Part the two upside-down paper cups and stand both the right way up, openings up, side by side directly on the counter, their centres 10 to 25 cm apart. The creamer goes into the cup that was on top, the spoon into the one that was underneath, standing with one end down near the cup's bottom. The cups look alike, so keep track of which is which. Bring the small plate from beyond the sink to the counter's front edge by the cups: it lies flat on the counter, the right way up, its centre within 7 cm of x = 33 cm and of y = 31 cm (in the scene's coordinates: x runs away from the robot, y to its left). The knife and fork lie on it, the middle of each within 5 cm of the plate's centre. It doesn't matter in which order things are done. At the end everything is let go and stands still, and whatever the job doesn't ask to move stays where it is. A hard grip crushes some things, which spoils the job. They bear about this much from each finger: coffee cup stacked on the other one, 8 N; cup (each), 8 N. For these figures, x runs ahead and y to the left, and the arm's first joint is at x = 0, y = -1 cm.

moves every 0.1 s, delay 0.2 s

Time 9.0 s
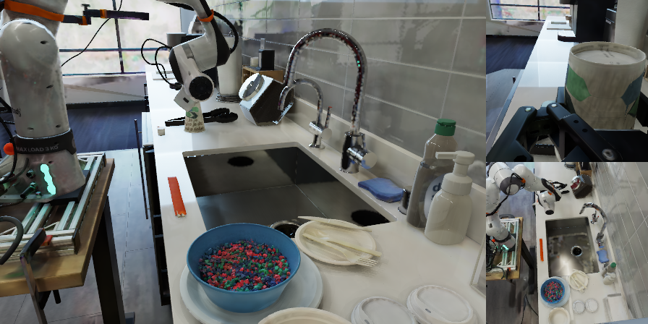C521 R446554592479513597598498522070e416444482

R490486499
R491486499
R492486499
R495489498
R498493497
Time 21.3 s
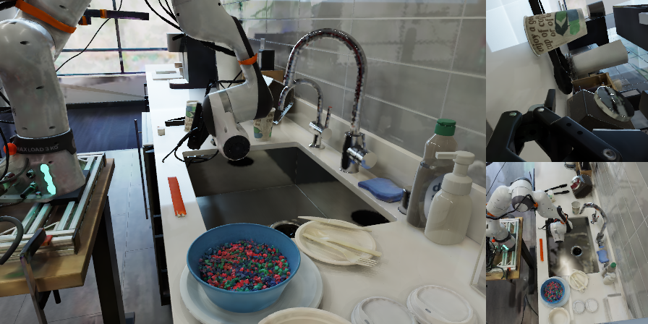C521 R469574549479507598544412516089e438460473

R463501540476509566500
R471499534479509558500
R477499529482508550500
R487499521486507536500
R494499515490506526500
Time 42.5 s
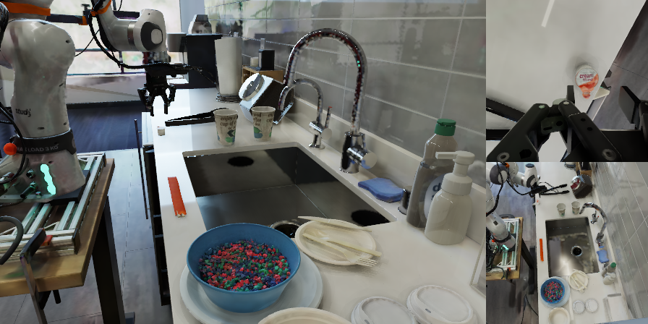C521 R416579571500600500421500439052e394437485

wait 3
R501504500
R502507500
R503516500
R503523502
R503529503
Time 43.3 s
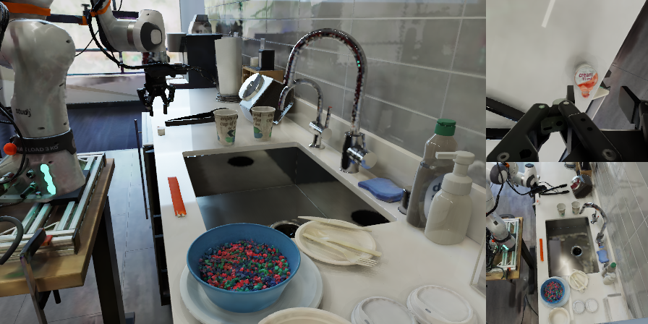C521 R416580571500600499421500439052e395438487

R501532504
R500529504
R500525505
R500518506
R501512506
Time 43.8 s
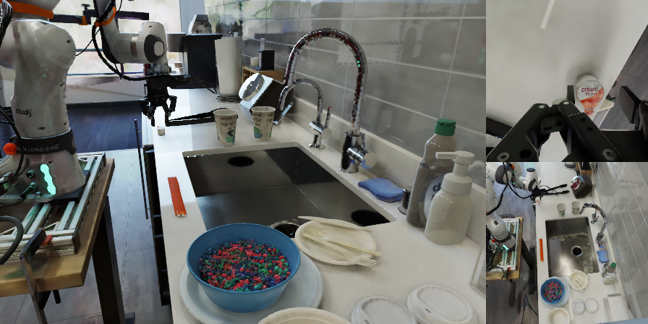C521 R417590570500600499421499439052e398441492

R501506506
R501503505
R501501504501501500460
R500500504501501500460
R500500503501500500460
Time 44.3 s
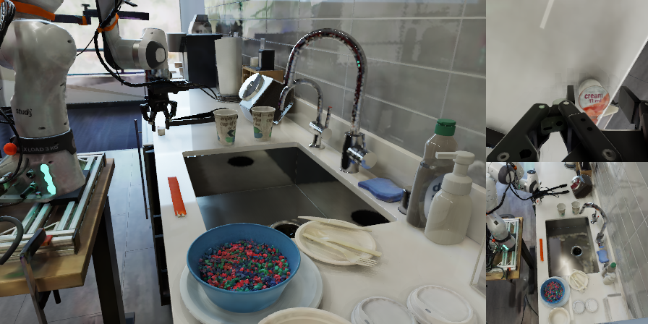C521 R417593571500600499421499439049e400443494

R500500503501500500461
R500500502501500500468
R500500502501500500468
R500500501501500500468
hold
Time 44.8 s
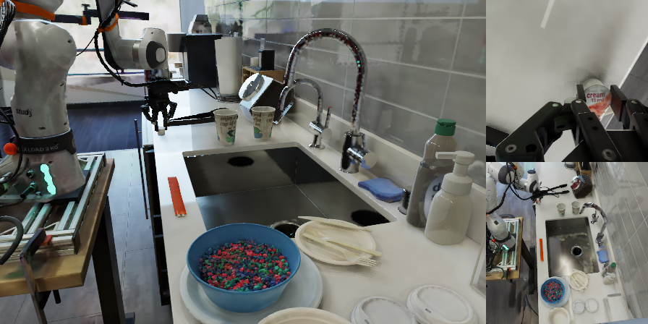C521 R417593571500600499421500439032e400444495

hold
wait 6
R499493499
R499486499
R499469499
R499452499
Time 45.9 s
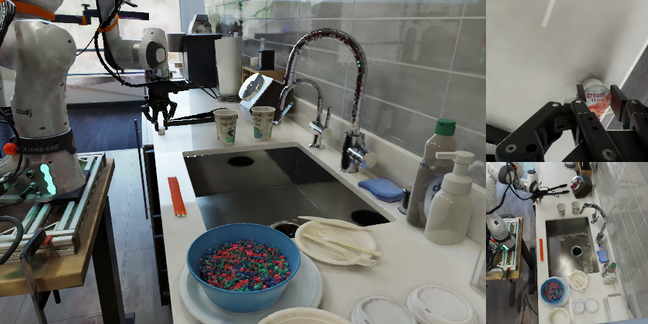C521 R417593572500600501420500440032e399442493

R505439496499500500490
R511432492498501500490
R533437487498506500490
R553446483498510500490
R571457480498513501490
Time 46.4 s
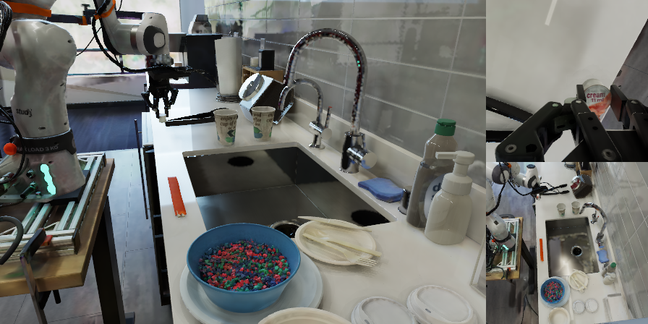C521 R420576574501600502418502442032e396438486

R581466479498514502490
R583471481498515502490
R582473484498515502490
R581478487498516503490
R581483489498516503490
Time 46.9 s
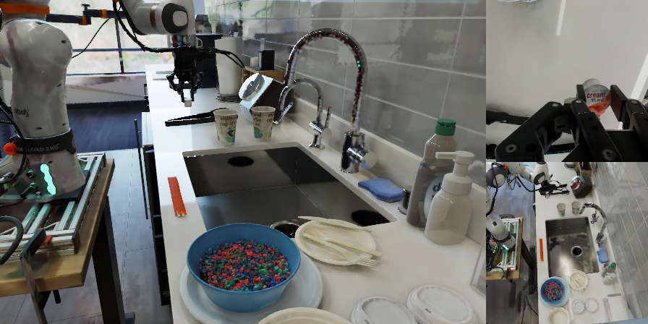C521 R451563567503600502408503461032e398436480

R583490490498516503490
R585496491498517504490
R586500492498517504490
R587502493498518504490
R582503494498517504490
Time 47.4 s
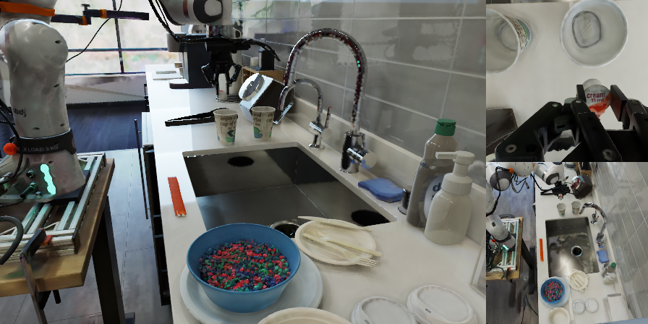C521 R486557561503600502401503484032e409441483

R577503495498516504490
R558503498498513504490
R542503501499510503490e532527509
R523502503499506503490e522518504
R510501503499504503490
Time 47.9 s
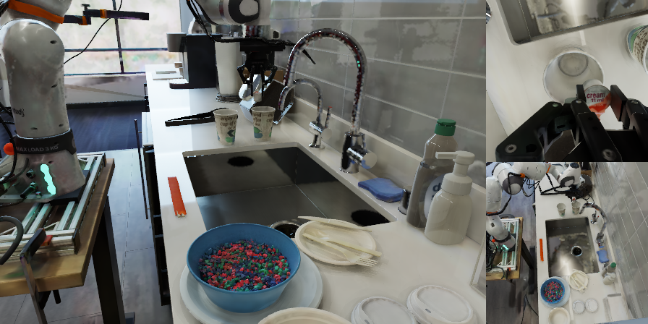C521 R510558558503600501400503500032e419449487

R503499501498502503490
R500498499498501503490
R499498498498501503490
R499498496498501503490
R501499496
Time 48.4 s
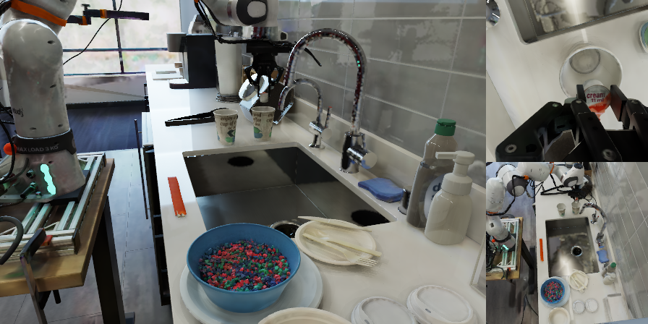C521 R512559560502600502400501502032e423452488

R501500497
hold
hold
hold
hold
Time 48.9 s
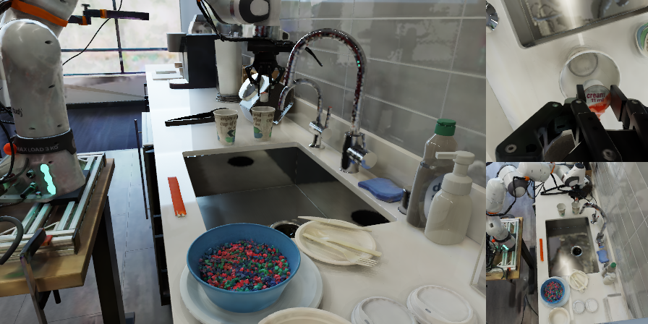C521 R512558559500600500400500503032e424453488

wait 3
R500503500
R500507500
R500518500
R500527501
R501535501
R502539502
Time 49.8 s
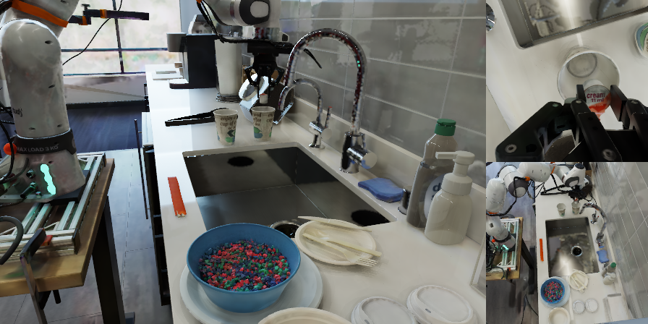C521 R511561558498600499400498503032e425454489

R503538502
R502535502
R502529501501500497490
R501523501501500497490
R501518501501500497490
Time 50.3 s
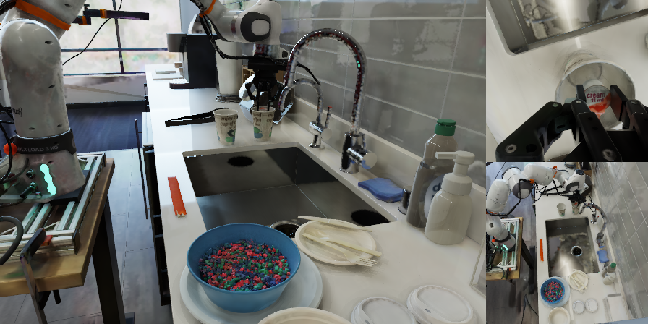C521 R512574559498600499400498503032e428459491

R500514501502500497490
R500510501
R500506500
R499503500
R499502500
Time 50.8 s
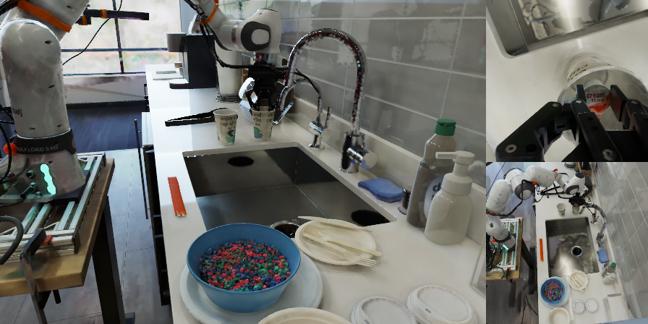C521 R512579559498600499400498503032e430461492

R499502500
R499502500
R498501499
R498500499
R498498498
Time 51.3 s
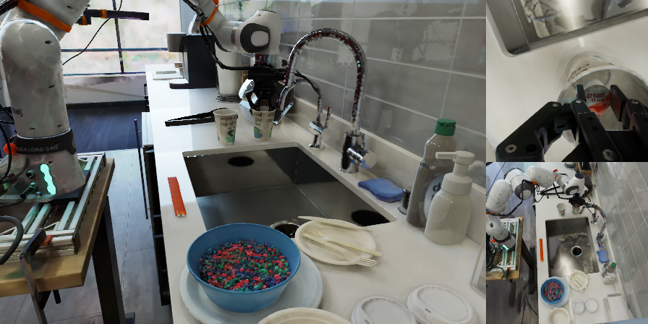C521 R512580559500600500400500503032e430461492

R498498498
R498498498
R499498498
R500498499
hold
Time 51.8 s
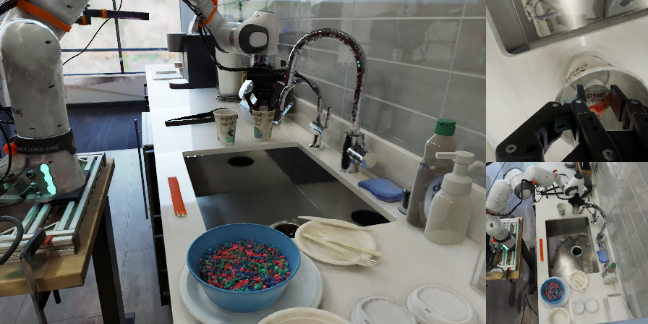C521 R512580559500600500400500503032e429460492

hold
hold
hold
hold
R500500500500500501514
R500500500500500501507
